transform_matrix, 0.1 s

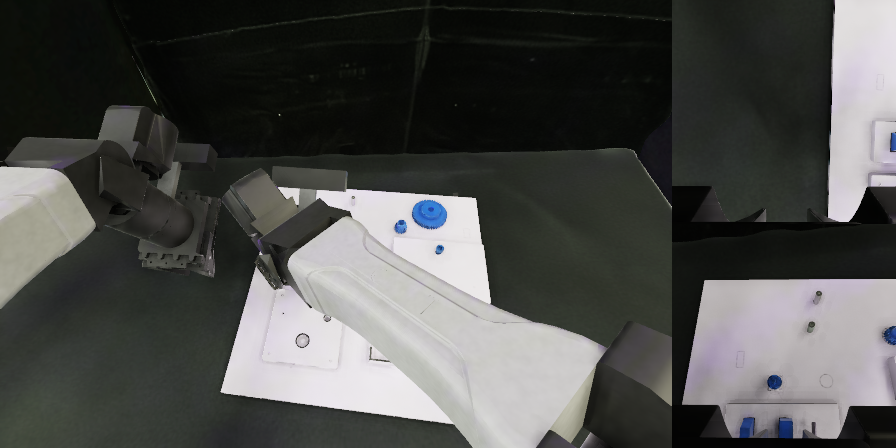R 441 6 46, 61 -13 -78, -20 -98 1, 30. L 425 179 86, 31 -5 -95, -17 -99 0, 35. Camera 182 -21 533, 57 -1 -82, -7 -100 -4
right matrix: 0.762 -0.204 0.615 0.441 -0.154 -0.979 -0.134 0.006 0.629 0.007 -0.777 0.046; gripper: 0.030
left matrix: 0.936 -0.167 0.311 0.425 -0.158 -0.986 -0.054 0.179 0.316 0.001 -0.949 0.086; gripper: 0.035

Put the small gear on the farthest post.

right matrix: 0.748 -0.183 0.638 0.445 -0.137 -0.983 -0.122 -0.002 0.649 0.004 -0.760 0.089; gripper: 0.029
left matrix: 0.935 -0.168 0.312 0.425 -0.159 -0.986 -0.054 0.179 0.316 0.001 -0.949 0.086
